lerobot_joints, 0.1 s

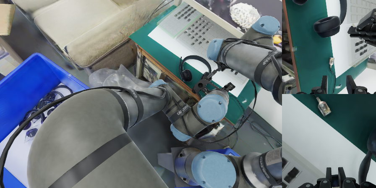R joints -102 -105 -119 -45 89 172, 460 -484 49, 0 0 -100, 6 100 0, 14. L joints -145 -117 -114 5 90 -92, 297 -396 126, 43 -56 -71, 43 -56 71, 32. Camera 73 0 762, 35 -6 -94, -6 -100 4
{"right_j1.pos": -101.8, "right_j2.pos": -105.4, "right_j3.pos": -118.6, "right_j4.pos": -44.8, "right_j5.pos": 89.4, "right_j6.pos": 171.6, "right_grip.pos": 16, "left_j1.pos": -144.8, "left_j2.pos": -117.2, "left_j3.pos": -113.8, "left_j4.pos": 5.2, "left_j5.pos": 89.8, "left_j6.pos": -91.5, "left_grip.pos": 37}

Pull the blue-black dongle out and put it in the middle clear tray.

{"right_j1.pos": -101.3, "right_j2.pos": -104.4, "right_j3.pos": -118.6, "right_j4.pos": -45.2, "right_j5.pos": 89.0, "right_j6.pos": 165.5, "right_grip.pos": 0, "left_j1.pos": -144.9, "left_j2.pos": -117.5, "left_j3.pos": -114.9, "left_j4.pos": 6.7, "left_j5.pos": 90.3, "left_j6.pos": -91.7, "left_grip.pos": 37}
